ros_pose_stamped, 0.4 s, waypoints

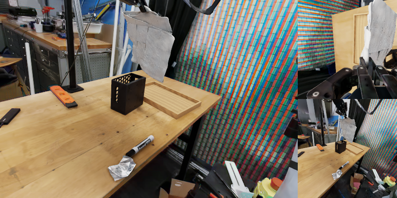R 559 -93 397, -16 -65 -74, 3 75 -66, 9. Camera 128 376 379, 55 -72 -44, -75 -65 12
pose: {position: {x: 0.5587, y: -0.0929, z: 0.3968}, orientation: {x: -0.042, y: -0.932, z: 0.353, w: 0.069}}
gripper: {position: 0.0091}

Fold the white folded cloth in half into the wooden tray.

pose: {position: {x: 0.5622, y: -0.1428, z: 0.3868}, orientation: {x: -0.037, y: -0.932, z: 0.354, w: 0.060}}
gripper: {position: 0.0001}
